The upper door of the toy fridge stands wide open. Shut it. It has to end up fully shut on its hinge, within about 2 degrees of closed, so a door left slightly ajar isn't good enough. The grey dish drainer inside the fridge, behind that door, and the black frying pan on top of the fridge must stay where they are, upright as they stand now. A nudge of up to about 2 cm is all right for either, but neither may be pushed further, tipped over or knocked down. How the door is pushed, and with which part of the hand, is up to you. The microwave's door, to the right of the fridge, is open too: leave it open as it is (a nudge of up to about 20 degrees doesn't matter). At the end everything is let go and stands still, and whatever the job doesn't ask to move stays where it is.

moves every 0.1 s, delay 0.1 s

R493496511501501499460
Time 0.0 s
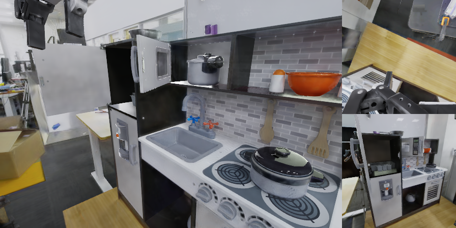C517 R464501313502597476411512545090e361432265

R486492522502503498460
R474485540504506496460
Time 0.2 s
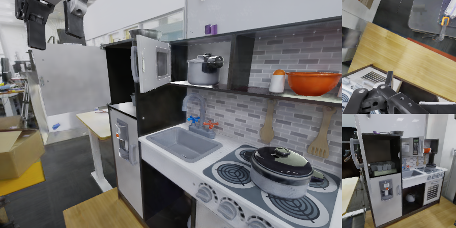C517 R464501314502597476411512545083e361432265

R464479554506509494460
R457473562507512493460
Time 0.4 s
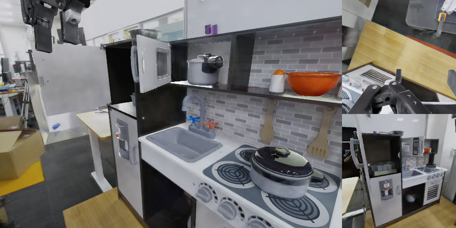C517 R461500320503597478413513547062e360432265

R453470565509514492460
R452470566510516491460
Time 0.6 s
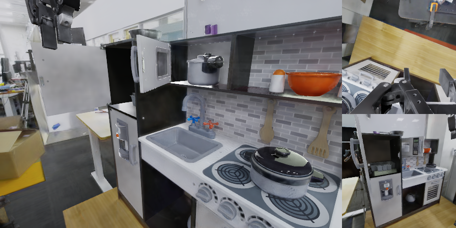C517 R455497330506598481416515552041e359432265

R452471566511518490464
R453472566512519489474
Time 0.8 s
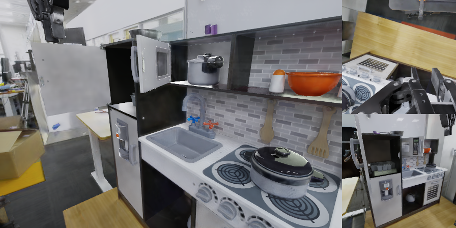C517 R448493340510598485420517558020e357433265

R454474568512520489485
R456475570513520488495
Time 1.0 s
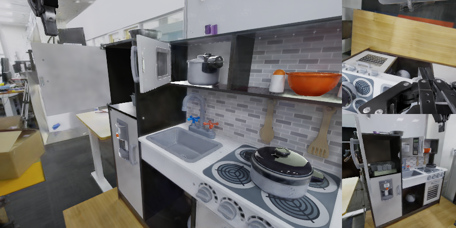C517 R440489350514598489427518566002e355433265

R457477571514521488500
R457478572514521488500
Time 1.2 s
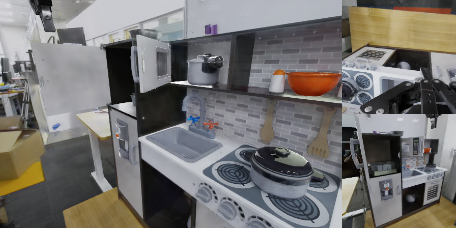C517 R433486360520598493435519574000e353433266

R457480573514521488500
R458481575514521489500
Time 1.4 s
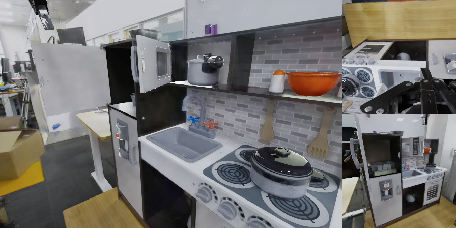C517 R426483370527596497444518581000e352433268

R458483576514521489500
R460484576513520490500
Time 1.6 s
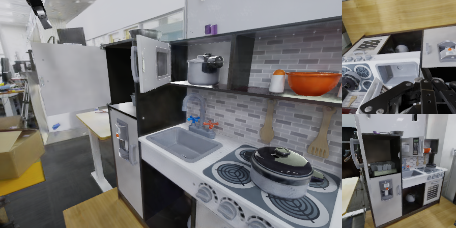C517 R419481381533594501453516587000e351433270

R463485576512520489500
R465486577511519490500
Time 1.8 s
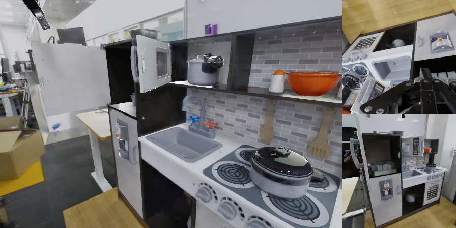C517 R411479391538592504462512592000e351432275

R465487579511518490500
R466489577510516492500
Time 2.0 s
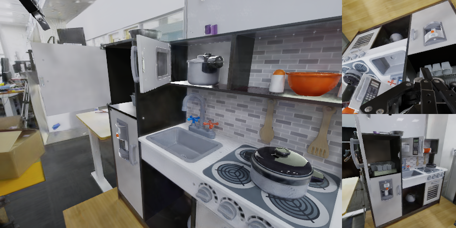C517 R405478401545589505471509595000e353431281

R467491573508514494500
R470494565507512497500
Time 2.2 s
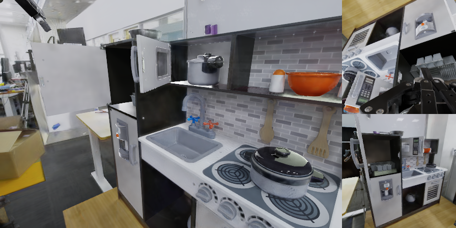C517 R398477412551586506478506597000e357430289

R473496561506510499500
R476506554504508502500
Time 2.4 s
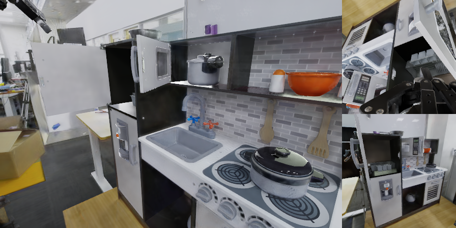C517 R393477420556583507483503598000e363429297

R478515550502506504500
R482531540501504506500
